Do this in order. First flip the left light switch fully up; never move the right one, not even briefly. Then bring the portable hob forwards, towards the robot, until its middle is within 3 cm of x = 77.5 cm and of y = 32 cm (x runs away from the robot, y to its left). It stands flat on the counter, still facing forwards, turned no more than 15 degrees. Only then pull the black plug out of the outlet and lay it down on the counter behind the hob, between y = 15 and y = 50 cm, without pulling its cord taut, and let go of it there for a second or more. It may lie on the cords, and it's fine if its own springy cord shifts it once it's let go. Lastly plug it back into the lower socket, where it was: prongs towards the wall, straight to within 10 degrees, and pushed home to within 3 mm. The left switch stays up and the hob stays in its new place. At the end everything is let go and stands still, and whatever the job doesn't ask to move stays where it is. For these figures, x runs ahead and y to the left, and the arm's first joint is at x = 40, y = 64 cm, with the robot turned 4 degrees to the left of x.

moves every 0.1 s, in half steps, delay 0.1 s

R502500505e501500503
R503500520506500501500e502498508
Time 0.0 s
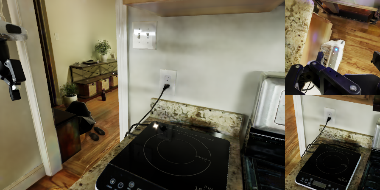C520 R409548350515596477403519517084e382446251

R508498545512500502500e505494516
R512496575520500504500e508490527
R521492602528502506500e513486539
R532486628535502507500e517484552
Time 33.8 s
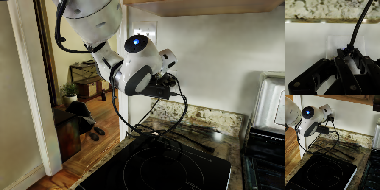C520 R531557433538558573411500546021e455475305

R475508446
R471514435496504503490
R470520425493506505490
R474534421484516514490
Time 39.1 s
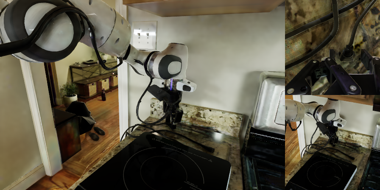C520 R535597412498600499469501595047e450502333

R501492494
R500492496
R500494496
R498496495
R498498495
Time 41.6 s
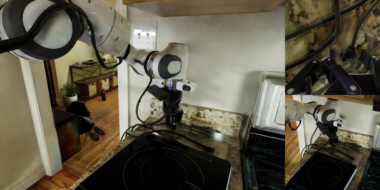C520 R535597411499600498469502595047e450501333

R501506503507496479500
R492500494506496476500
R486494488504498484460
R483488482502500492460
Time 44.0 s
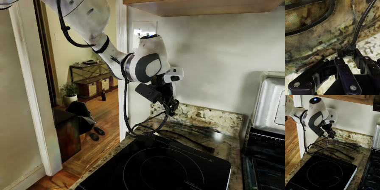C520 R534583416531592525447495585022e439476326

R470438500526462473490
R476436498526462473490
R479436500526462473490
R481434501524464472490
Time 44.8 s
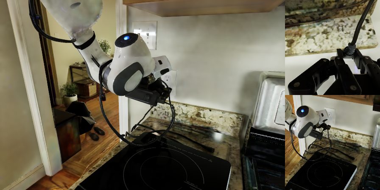C520 R525565420538570560418496557022e444467308

R521454520523476478490
R534466525516488486490
R540472528511496492490
R542474532509500496490
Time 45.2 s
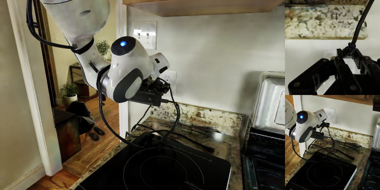C520 R522561421536561570411500546022e451468300

R547474534506500497490
R551480532506502497490
R553484533505502498490
R554488531
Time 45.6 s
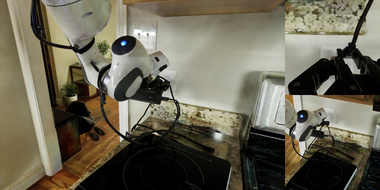C520 R522559424536559572411501545021e452469301

R555490529
R552492521
R551494516
R549494510
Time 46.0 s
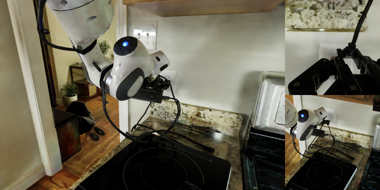C520 R523558427536558573410500544021e452471302

R548494508
R548494508
R548492508
R544490507
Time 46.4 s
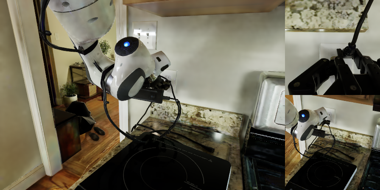C520 R524559427536559573410500544021e453472302

R536488508
R524488506
R513490505
R504494502
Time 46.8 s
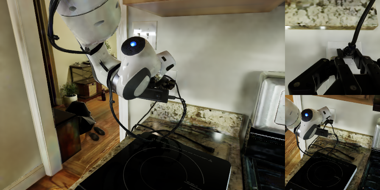C520 R529558428537558573411500545021e455474302

R497496501
R496498500
R495500497
R497500496
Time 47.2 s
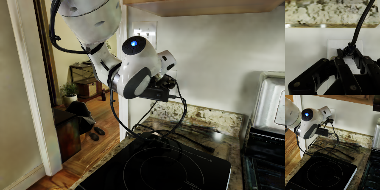C520 R529558429537558573411500546021e455474303

R497498496
R497498496
R497498496
R497498496
R497498496
R497498496
R500496500501500498490
R501494503504502497490
R503492506506502497490
R506490510507502495490
R506492510507502495490
R505496507506502497490
R506498506505502498490
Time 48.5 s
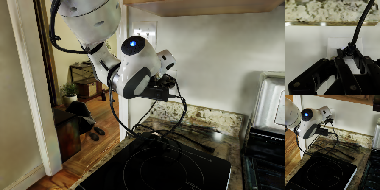C520 R529557429538557573411500546022e455474303

R506498506
R506498506
R506498506
R506500506
R504502505
R504502505
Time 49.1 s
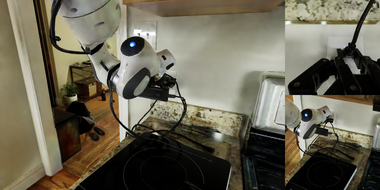C520 R530556430539555574411500546022e455474303

R503502504
R503500504
hold
hold
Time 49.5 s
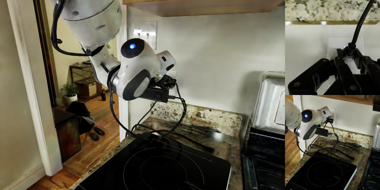C520 R530557430539555574412499547022e455475303

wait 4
R502500505
R504498514
R506498519
R508500523
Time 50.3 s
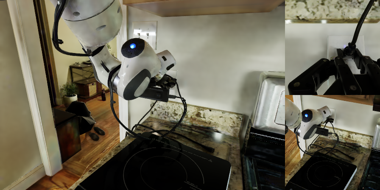C520 R530556431539554574412500547022e455475304

R510504524
R514504525
R516500529
R516500529
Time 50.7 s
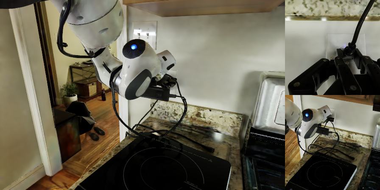C520 R531557434540554575411501547022e455477306

R517498532
R520498538
R519498537
R521498541
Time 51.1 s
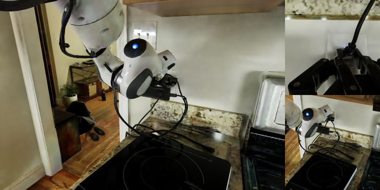C520 R532557435539554574411501546022e455477307

R500500500500500500490
hold
R496500491
R496500491
R496500491500500500539
R494500490500500500539
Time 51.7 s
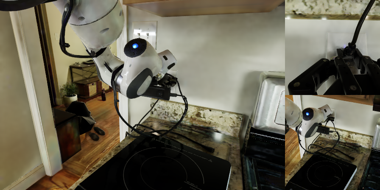C520 R532557435540554574411501546022e455477307

R495500488500500500539
R493502487500500500531
R491504486499500502523
R490504485499500502515
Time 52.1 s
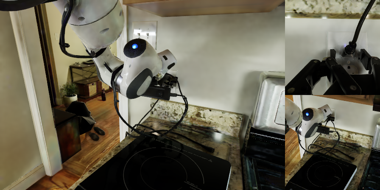C520 R532556435540554574412501547049e455477307

R479500464497500501507
R468496442
R456492420
R447488408
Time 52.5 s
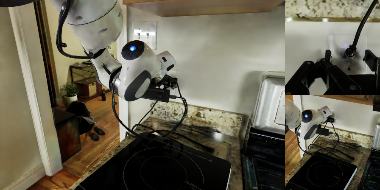C520 R531557431541553574412502548060e455476305

R441488398492496507500
R439490397488496510500
R443490404485496510500
R453494432486498509500
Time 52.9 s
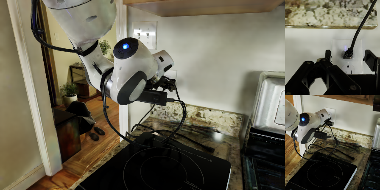C520 R527556419540554574412501547060e453470297

R456498442486498509500
R457498452488498510500
R460498456488496510500
R467498455488498510500
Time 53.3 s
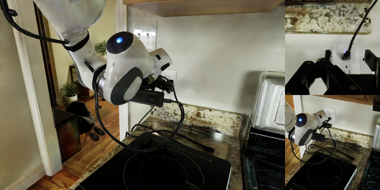C520 R523555411539558572412501547060e450465291

R472498460489498508500
R473498465489498508500
R473498470490498506500
R477496472490498506500
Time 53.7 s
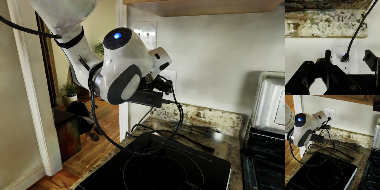C520 R521555407537560571411500546060e449462287

R477496472490498506500
R479496475490500506500
R484496480493500505500
R484496487494500503500
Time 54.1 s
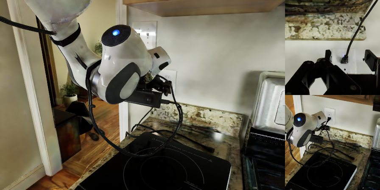C520 R520555404536562570411500546060e448461285

R485496490494498503500
R486494492494498503500
R487494491494500503500
R491494491
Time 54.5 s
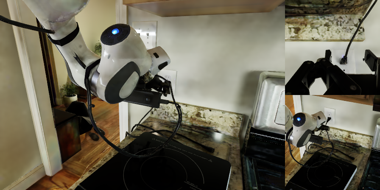C520 R519555404535563569411500546060e447461284

R492496494
R495498497
hold
hold
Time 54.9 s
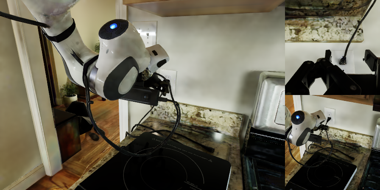C520 R518555402535565568411500546060e445459284

hold
hold
hold
hold
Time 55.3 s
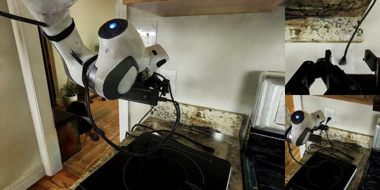C520 R517555402535565567411500546060e444459284

hold
hold
hold
hold
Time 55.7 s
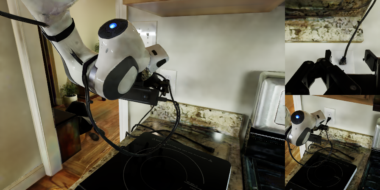C520 R517555402535565567411500546060e444459284

hold
hold
hold
hold
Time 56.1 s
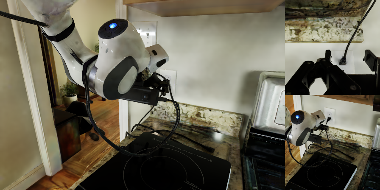C520 R517555402535565567411500546060e444459284

hold
R504498502
R504498502
R504496502
R504496502
R504498502
done
